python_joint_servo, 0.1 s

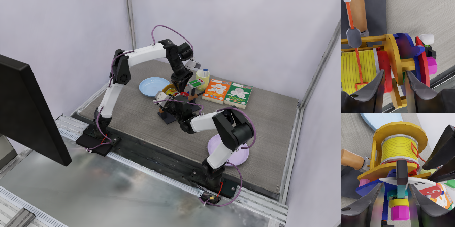R joints 63 72 28 34 12 -44, 227 11 186, 62 76 -17, 61 -34 71, 26. L joints -37 120 121 -71 10 -11, 332 11 186, 16 -35 -92, -48 -85 24, 19. Camera -623 -412 1006, 65 33 -69, 45 -89 0
right.servo_j([1.092, 1.265, 0.496, 0.588, 0.214, -0.765])
right.gripper.move(0.026)
left.servo_j([-0.641, 2.087, 2.109, -1.244, 0.179, -0.197])
left.gripper.move(0.019)

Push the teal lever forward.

right.servo_j([1.087, 1.282, 0.525, 0.602, 0.200, -0.770])
left.servo_j([-0.642, 2.060, 2.086, -1.224, 0.182, -0.199])
left.gripper.move(0.018)
